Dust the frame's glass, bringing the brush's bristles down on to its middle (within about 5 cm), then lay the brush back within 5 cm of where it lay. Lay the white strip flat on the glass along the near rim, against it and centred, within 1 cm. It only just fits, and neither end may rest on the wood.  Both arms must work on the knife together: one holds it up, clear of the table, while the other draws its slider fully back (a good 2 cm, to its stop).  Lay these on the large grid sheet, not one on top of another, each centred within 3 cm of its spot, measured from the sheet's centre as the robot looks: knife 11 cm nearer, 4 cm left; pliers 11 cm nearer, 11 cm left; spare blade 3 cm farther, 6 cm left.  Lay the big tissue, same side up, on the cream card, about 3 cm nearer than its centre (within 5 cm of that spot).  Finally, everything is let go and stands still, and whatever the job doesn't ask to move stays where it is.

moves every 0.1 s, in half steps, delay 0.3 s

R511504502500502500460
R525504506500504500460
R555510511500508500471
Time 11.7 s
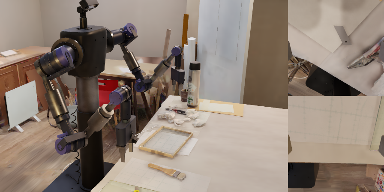C520 R478692576501600498468499405089e420677587 L555691797500600498534498406090e500678801

R579518515499512498488
R593522518502516499495
R603522521502516499500
R601520522501516497500
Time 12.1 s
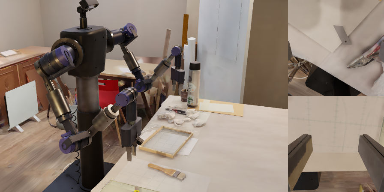C520 R486695577500600498463498407045e425676589 L555691797500600498534498406090e500678801

R596520519502516499500
R580516516500512500500
R564510514499508498500
R541504509501506497500
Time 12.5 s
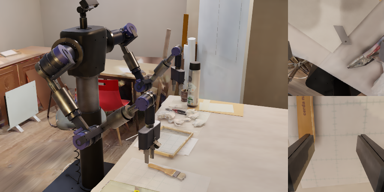C520 R506701581499600500451499413043e438672596 L555691797500600498534498406090e500678801

R525500506
R514500504
R507498502
R502496499
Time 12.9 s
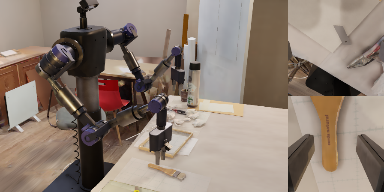C520 R518704583499600500446500416043e445668600 L555691797500600498534498406090e500678801

R502496499
R503496501
R503496501
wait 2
R501514504
R504526505
R504538505
R501546504
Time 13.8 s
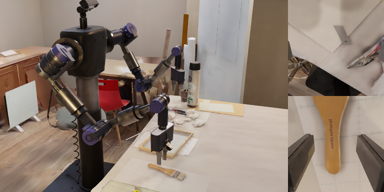C520 R519704583500600500445500416043e446668601 L555691797500600498534498406090e500678801

R499534503
R498518501
R500508500
hold
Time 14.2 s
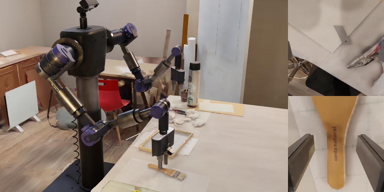C520 R520711584500600500445500416043e444669602 L555691797500600498534498406090e500678801

hold
hold
R501500502500500500460
R500500500500500500460
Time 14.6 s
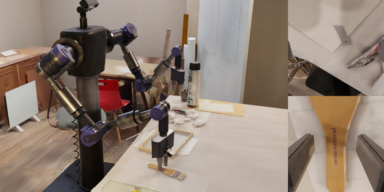C520 R520713584500600500446500416043e443670602 L555691797500600498534498406090e500678801

R500500500500500500475
hold
hold
hold
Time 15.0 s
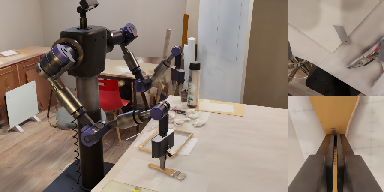C520 R520713584500600500445500416001e443670602 L555691797500600498534498406090e500678801

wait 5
R500498500500500500540
R500498500500500500540
R500504500500500500526
R500508500
R500512500
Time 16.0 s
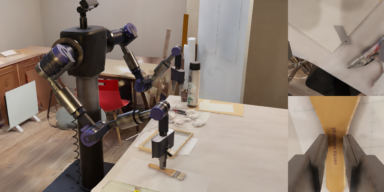C520 R521713584500600500446500416026e443670602 L555691797500600498534498406090e500678801

R500512500
R499506503
hold
hold
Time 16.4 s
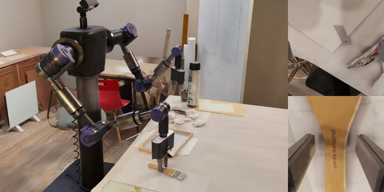C520 R520714584500600500446500416041e443670602 L555691797500600498534498406090e500678801

hold
R500498500500500500460
R500494500500500500460
R500496500501500502472
R500498500500500500472
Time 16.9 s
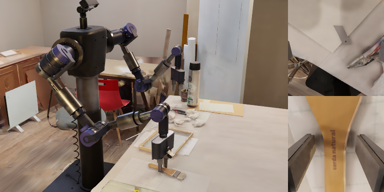C520 R520715584501600500445500416035e443670602 L555691797500600498534498406090e500678801

R500500500500500500472
hold
hold
hold
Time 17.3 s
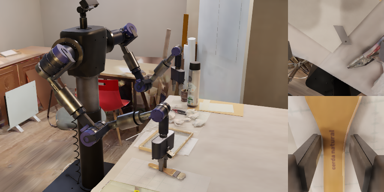C520 R520715584500600500445500416028e443670602 L555691797500600498534498406090e500678801

R500484500
R501468502
R493448530500490506490
R488430555501480510490
R483444584503468514490
R478466607503460520490
R476474614503460522490
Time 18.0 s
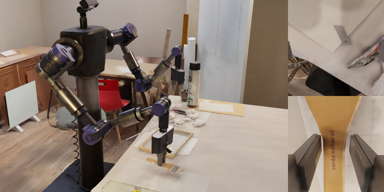C520 R518707588496600500450498413028e446668603 L555691797500600498534498406090e500678801

R476476614503458522490
R477478616503458522490
R475476617503458522490
R475476617503458520490
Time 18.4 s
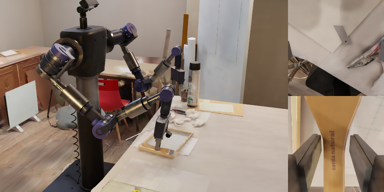C520 R514699611481598499478495403028e453664611 L555691797500600498534498406090e500678801

R476476614503458520490
R480488600502464518490
R484502586502470516490
R489526548501484510490
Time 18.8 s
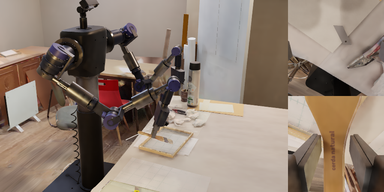C520 R508694636466594493511497401028e459659624 L555691797500600498534498406090e500678801

R497544516
R499536503
R498520501
R500508500
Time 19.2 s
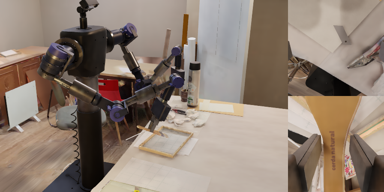C520 R506696650459591488528500404028e461655634 L555691797500600498534498406090e500678801

hold
hold
hold
R497504499
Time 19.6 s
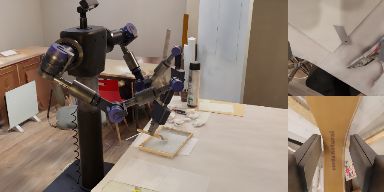C520 R505700650459591488528500404028e460657634 L555691797500600498534498406090e500678801

R497504497
R497502499
hold
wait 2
R490500497
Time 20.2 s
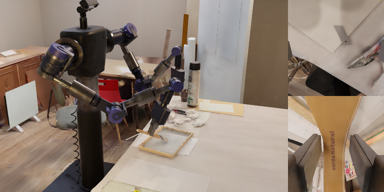C520 R505701651459591488528500404028e459657634 L555691797500600498534498406090e500678801

R481500494
R481500494
R483500495
R490500497
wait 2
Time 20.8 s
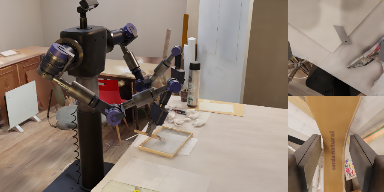C520 R502701649459590488528500404028e458659633 L555691797500600498534498406090e500678801

hold
R496486499
R492472496
R504462469497514492490
R513456440495528487490
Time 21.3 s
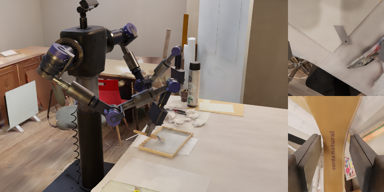C520 R501700649459590488528500404028e457660632 L555691797500600498534498406090e500678801

R532484417496540482490
R548512402495550479490
R551520397495554479490
R551520397496554476490
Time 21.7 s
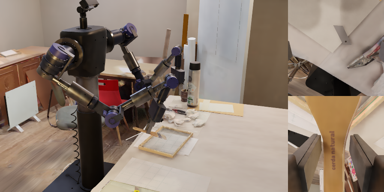C520 R502693640464593492514497401028e457660627 L555691797500600498534498406090e500678801

R551522397496554476490
R551522397495554479490
R552520399495552479490
R552520401494550477490
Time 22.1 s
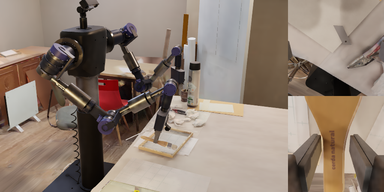C520 R514697619479598500472494404028e455662617 L555691797500600498534498406090e500678801

R539534423494538483490
R525548445498526488490
R513552472500514494490
R502550493
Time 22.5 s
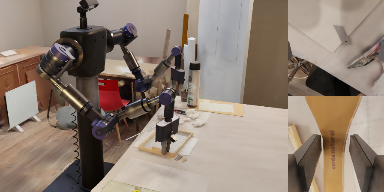C520 R525702598496600500437498422028e453664610 L555691797500600498534498406090e500678801

R499536498
R500526500
R500514500
hold
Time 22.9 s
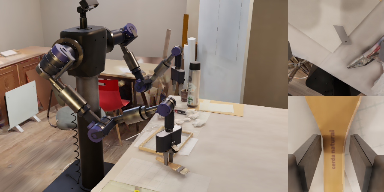C520 R528712592500600500430500428028e450666609 L555691797500600498534498406090e500678801

hold
hold
R500500500500500500514
R501500502500500500512
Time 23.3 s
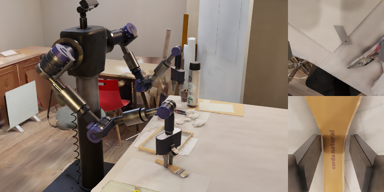C520 R528715592500600500430500428028e449667609 L555691797500600498534498406090e500678801

R500500500500500500506
hold
hold
hold
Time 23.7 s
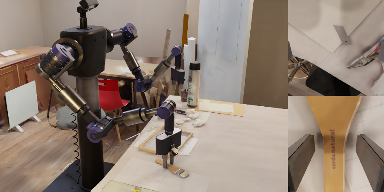C520 R528715592500600500430500428041e449667609 L555691797500600498534498406090e500678801

hold
R500484500
R500470500
R496444518500508500500
R488424538500516500500
R478450576500530500500
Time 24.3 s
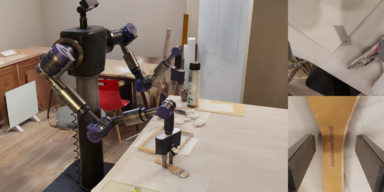C520 R527714592499600500430500428041e449667610 L555691797500600498534498406090e500678801

R469482604500542500500
R466496614500546500500
R464498614500548500500
R464498616500548500500
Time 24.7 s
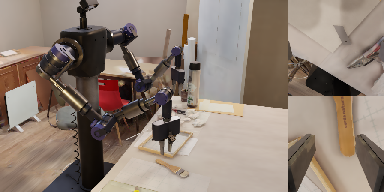C520 R524701604500600500418500443041e450666618 L555691797500600498534498406090e500678801

R464498616502548499500
R464500614502548499500
R464500614501550502500e464502566
R463498617501550502500e464502555
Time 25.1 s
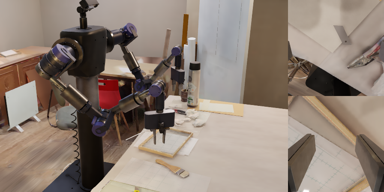C520 R516701628500600499402500479041e444668638 L555691797500600498534498406090e500678801

R463498613500548500500
R464498614500548500500
R464498614500548500500e466496548
R465496612502544499500e480508509
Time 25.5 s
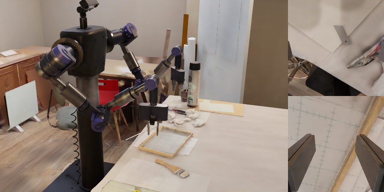C520 R509700652499600499402499519041e437669653 L555691797500600498534498406090e500678801

R466498603500542500500
R472500584500532500500
R478498569500524500500e502504493
R484498546500518500500e509504488
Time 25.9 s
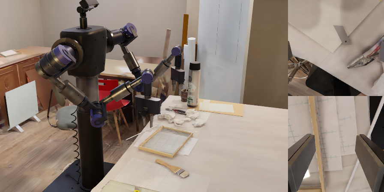C520 R501700676500600500416500555041e430668663 L555691797500600498534498406090e500678801

R492500526500508500500
R498500511
hold
hold
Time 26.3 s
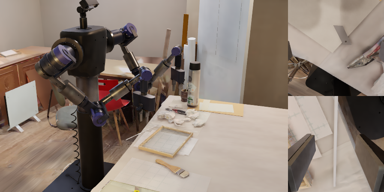C520 R496700689499600500427500569041e429668663 L555691797500600498534498406090e500678801

hold
R510506509500500500480
R522512520500500500479
R526534520500498500494e522500479
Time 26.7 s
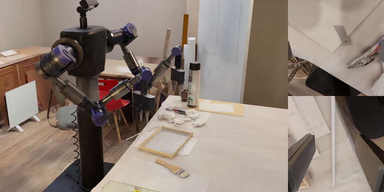C520 R496700690499600500428499569041e429668664 L555691797500600498534498406090e500678801

R526554520e516506473
R515556507
R504550501
R500536500
